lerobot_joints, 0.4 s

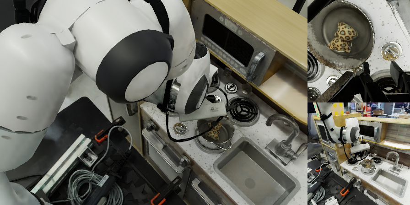R joints -3 41 4 -121 -27 168 -33, 573 37 183, 11 -5 -99, -85 52 -12, 35. Camera 137 -292 1084, 34 42 -84, 78 -62 0
{"j1.pos": -3.1, "j2.pos": 41.4, "j3.pos": 4.1, "j4.pos": -121.1, "j5.pos": -27.0, "j6.pos": 168.2, "j7.pos": -32.8, "grip.pos": 42}

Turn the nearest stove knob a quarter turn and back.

{"j1.pos": -12.5, "j2.pos": 41.4, "j3.pos": 14.7, "j4.pos": -122.0, "j5.pos": -37.3, "j6.pos": 162.6, "j7.pos": -63.5, "grip.pos": 42}
